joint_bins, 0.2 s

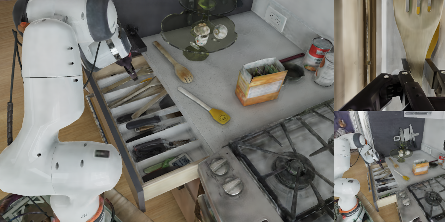R joints 43 37 -7 -109 -27 155 -96, 559 367 -106, 30 -11 -95, -40 -92 -3, 23. Camera -99 -367 762, 51 42 -75, 65 -76 1

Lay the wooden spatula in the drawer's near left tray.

128 128 128 128 128 128 128 0
